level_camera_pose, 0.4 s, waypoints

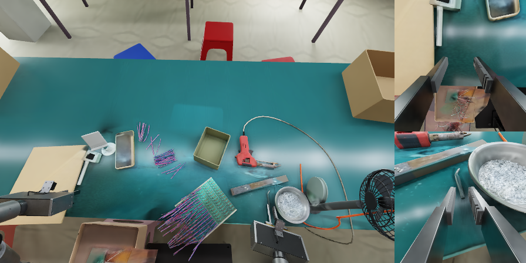R 285 741 13, 23 61 76, 96 0 -29, 18. L -459 637 65, 0 95 30, 100 1 -2, 37. Camera 767, -1 90 43, 100 1 0
R571685253523561576596500471018 L385659266500595530600501498037

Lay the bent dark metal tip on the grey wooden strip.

R572687255524561575595500470016 L385659266500595530600501498036
